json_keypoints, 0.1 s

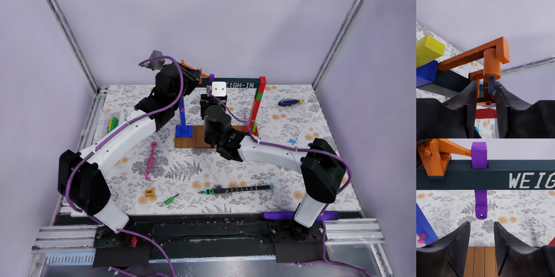R 389 -6 288, 100 -3 1, -3 -100 -1, 31. L 438 55 361, 97 -21 -15, 0 -56 83, 21. Camera -199 42 899, 57 -4 -82, -3 -100 2
{"right": {"points": [268.9, -2.8, 287.1, 389.6, 19.0, 288.2, 388.2, -31.5, 287.5]}, "left": {"points": [322.1, 80.6, 378.8, 438.1, 43.6, 378.0, 437.9, 66.8, 343.8]}}

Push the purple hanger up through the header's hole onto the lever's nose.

{"left": {"points": [319.7, 81.1, 383.2, 436.0, 45.1, 384.5, 436.2, 67.3, 350.8]}}
